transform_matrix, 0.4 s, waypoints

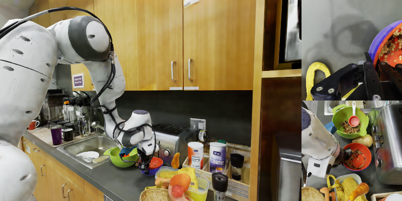R 559 -38 49, 25 6 -97, 95 19 25, 7. Camera -91 -391 489, 89 44 -9, 44 -90 -3
matrix: -0.196 0.949 0.247 0.559 0.981 0.187 0.059 -0.038 0.009 0.254 -0.967 0.049; gripper: 0.007

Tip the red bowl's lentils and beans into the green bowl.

matrix: -0.188 0.950 0.250 0.549 0.982 0.181 0.054 -0.034 0.006 0.255 -0.967 0.103; gripper: 0.000
